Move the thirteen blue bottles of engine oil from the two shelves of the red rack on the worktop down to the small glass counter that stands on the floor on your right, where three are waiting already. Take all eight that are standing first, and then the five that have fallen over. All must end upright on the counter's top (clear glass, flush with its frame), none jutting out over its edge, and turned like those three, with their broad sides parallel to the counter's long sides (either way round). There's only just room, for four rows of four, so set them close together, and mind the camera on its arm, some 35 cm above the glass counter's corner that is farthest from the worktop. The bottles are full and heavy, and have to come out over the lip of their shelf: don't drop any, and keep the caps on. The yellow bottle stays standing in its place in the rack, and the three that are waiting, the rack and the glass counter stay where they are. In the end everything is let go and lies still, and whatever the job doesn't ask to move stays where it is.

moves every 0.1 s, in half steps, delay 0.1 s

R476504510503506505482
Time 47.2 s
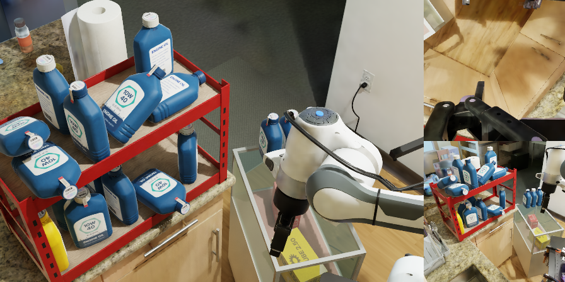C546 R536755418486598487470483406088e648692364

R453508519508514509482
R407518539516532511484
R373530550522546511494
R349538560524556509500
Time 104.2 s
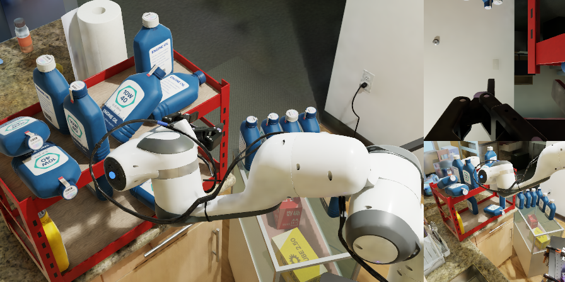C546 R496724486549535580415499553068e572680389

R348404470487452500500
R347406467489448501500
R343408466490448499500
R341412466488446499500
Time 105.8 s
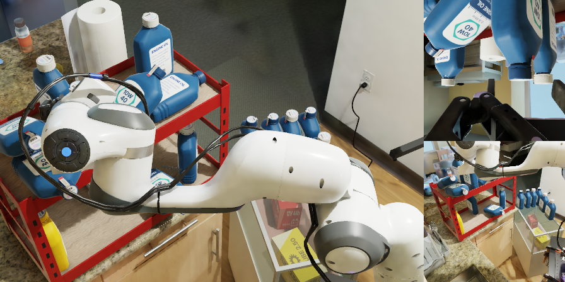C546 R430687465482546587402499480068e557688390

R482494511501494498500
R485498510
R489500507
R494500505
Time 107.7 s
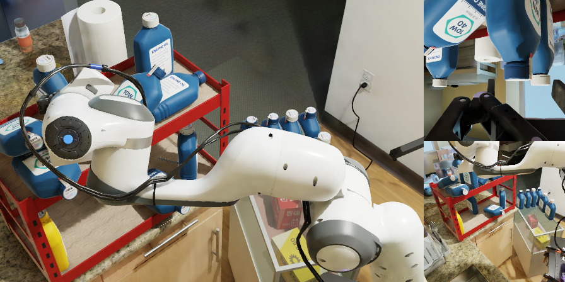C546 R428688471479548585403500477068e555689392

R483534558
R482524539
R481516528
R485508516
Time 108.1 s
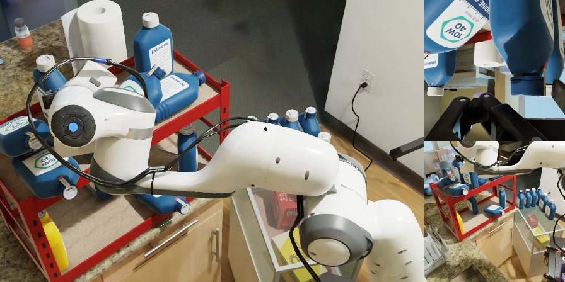C546 R427693479479550584403500476068e553691395

R489502509
R492500506
R492498506
R492500506
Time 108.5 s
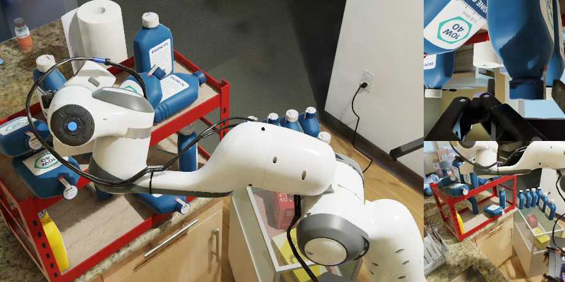C546 R426694480479550584403500476068e553692396

R492500506
R494502505
R495502503
hold
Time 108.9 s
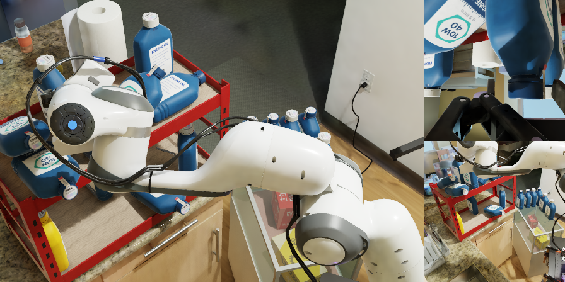C546 R426694480479550584403500475068e552692396

hold
hold
hold
hold
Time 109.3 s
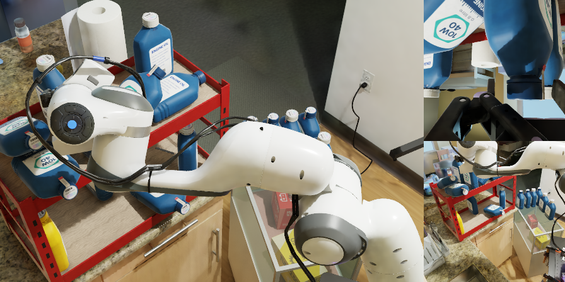C546 R425694480478550584403500475068e552693396

hold
hold
hold
R502500501500500500460
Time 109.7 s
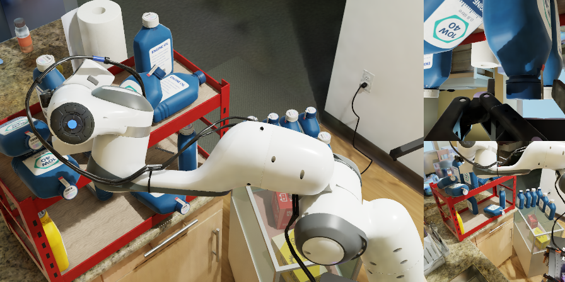C546 R425694480478550584403499475068e552693396

R502500501500500500460
R502500501501500498460
R502500501501500498460
R502500501500500500460
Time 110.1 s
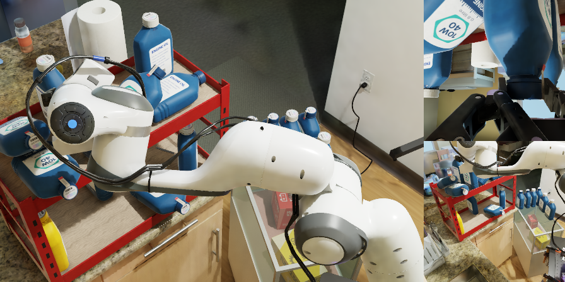C546 R425694480478550584403500475041e552693396

R502500499500500500463
R501500498500500500463
R501500498500500500463
hold
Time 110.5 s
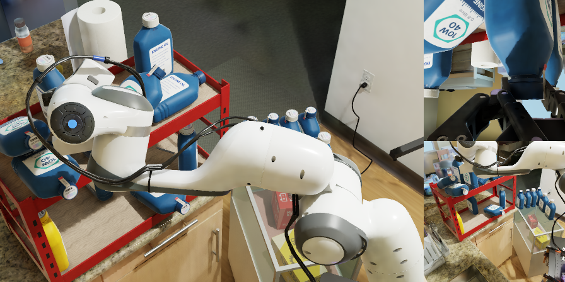C546 R425694480478550584403500475038e552693396

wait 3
R502482501
R504464501
R508444502
R510422503
R521404494
R530392484
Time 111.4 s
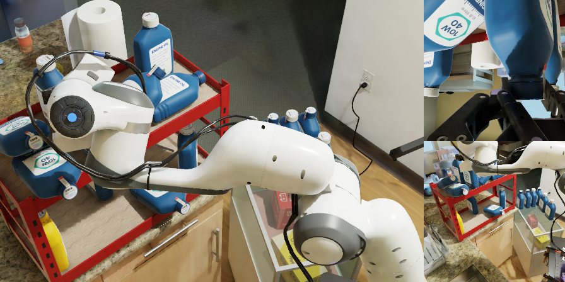C546 R426691480478552583403500474038e551693396

R554402460506502502490
R577412437506502502490
R610428424506506502490
R641440419506512500490
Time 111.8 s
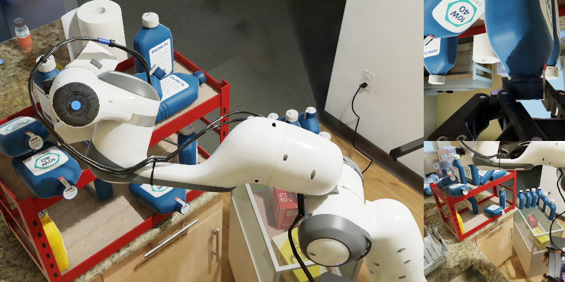C546 R430682475477552583404500474038e555690394

R676460427506522502490
R700478438506530502490
R705514471508534502490
R704542500507536504490
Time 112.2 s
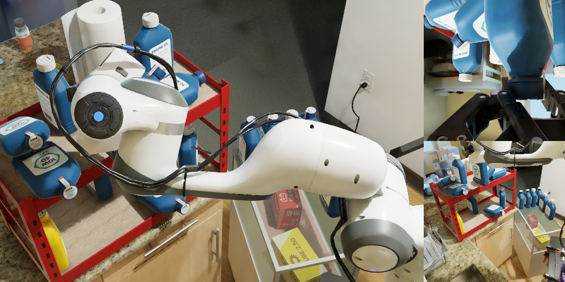C546 R448679465484553584402502481038e570681386

R686572534509536505490
R671592557509536505490
R650600571508532507490
R631600578510528507490
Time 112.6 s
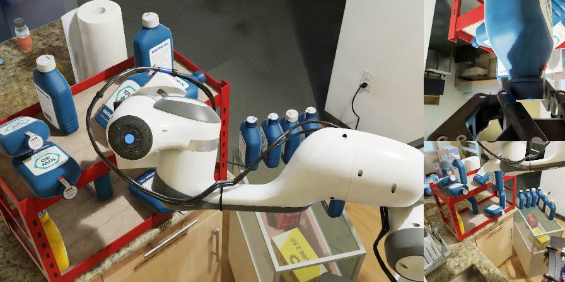C546 R471693468501553585400504498038e584676380

R618594581512524508490
R614586582514522508490
R609580582514518508490
R609576582514516508490
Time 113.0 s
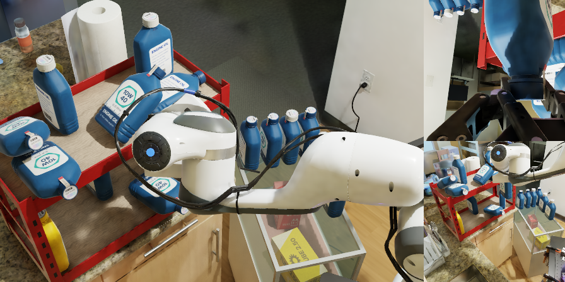C546 R487715480513554583401505512038e590675379

R609574582512514508490
R609572582512512508490
R607570582512510508490
R607568584513508506490
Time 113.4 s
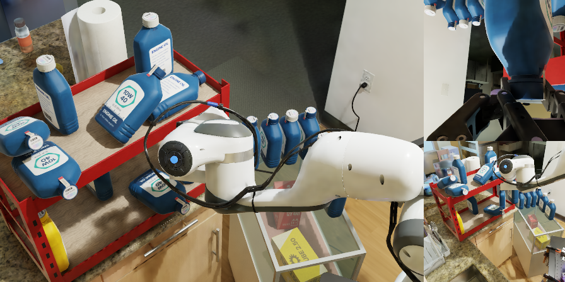C546 R502734492520553582402504521038e591675381

R605566583513508506490
R602566586513506506490
R599568590513504506490
R596572591511504505490
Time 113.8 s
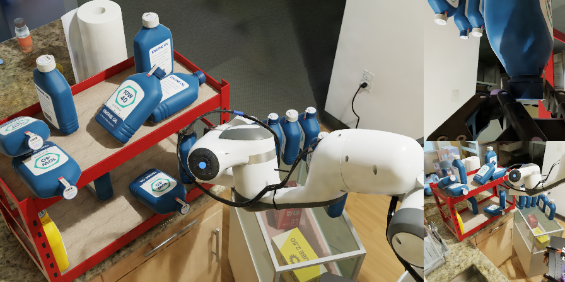C546 R518751504524553582403504525038e592675383

R595572595511502505490
R592572596511502505490
R592572598511502505490
R591572600511500505490
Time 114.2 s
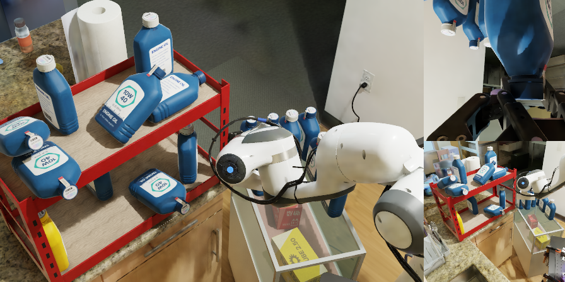C546 R534768516525552581404504527038e590676390

R589572601511500505490
R590572604511500505490
R587572607509500505490
R585570615511500505490
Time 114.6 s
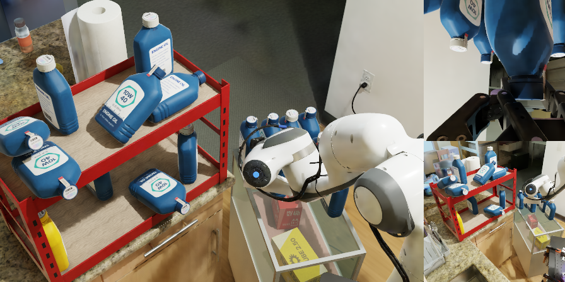C546 R550785527526552581404504528038e586679400

R581566616511500505490
R578566617511498505490
R566554609512498503490
R556544600510498503490e471552577
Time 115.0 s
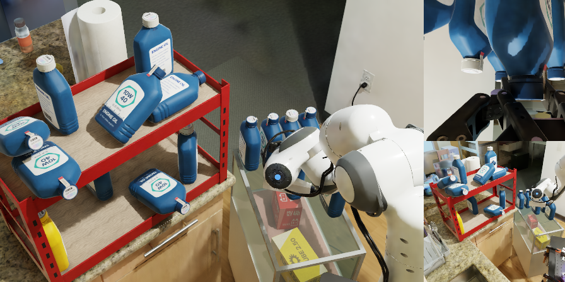C546 R565801538526552581404503529038e582685414

R537522586510498503490
R522506573511496505490
R506484558512496503490
R497470545512496503490
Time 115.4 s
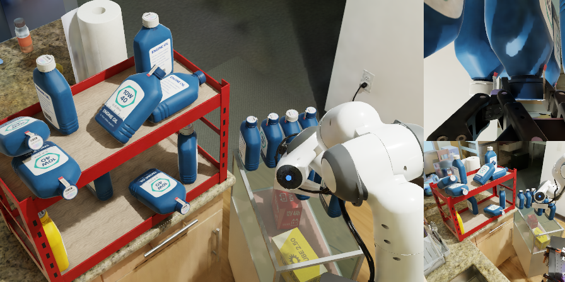C546 R573811546527552581405503530038e579692423

R494464536510498503490
R496464528509498505490
R496464526509498505490
R496464526509498505490
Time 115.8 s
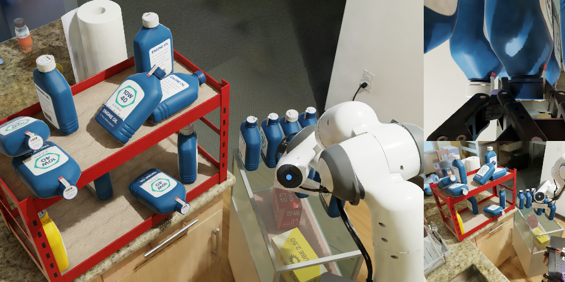C546 R573811548527552581405502530038e578693425

R497466524508498502490
R499472516506498502490
R498482508
R498492499
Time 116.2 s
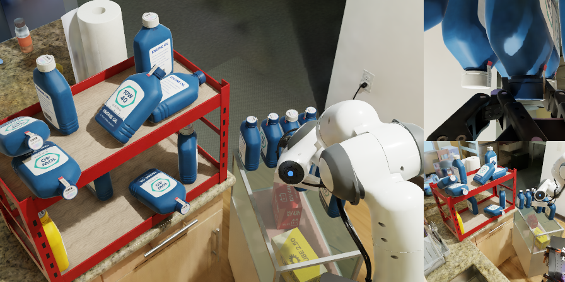C546 R573808552525550583404500529038e578693425

R497496495
R498498493
R500498494
R502498494
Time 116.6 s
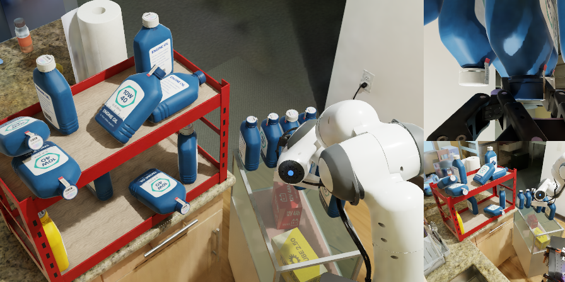C546 R572807552525549584404500528038e578693425

R504498495
R504498495
R504498495
R502498494
R501498496
hold
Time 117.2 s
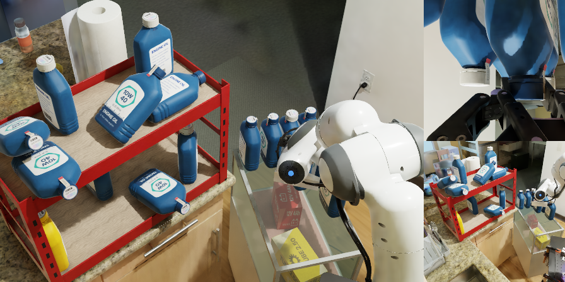C546 R572807551525549583404500529038e578693424

hold
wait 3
R500506506498498499490
R502512513496498501490
R502514515495498503490
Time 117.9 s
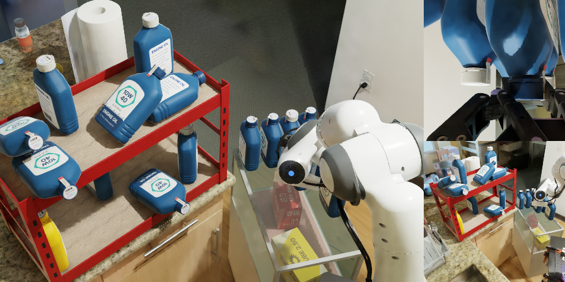C546 R572807551525549583404500529038e579692424

R504518516
R507522519
R506526521
R504528520
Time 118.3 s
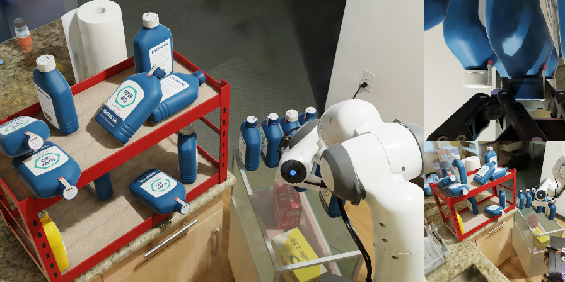C546 R573807551524551583404499528038e579692424

R500532521e508520529
R498528520e509520528
R496522522
R498516522
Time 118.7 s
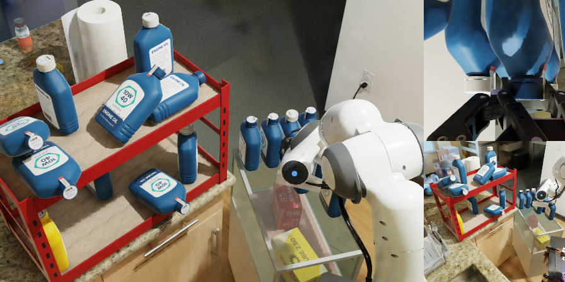C546 R574810551524552582404499528038e580693425

R496514522
R496514520
R496514520
R499514518
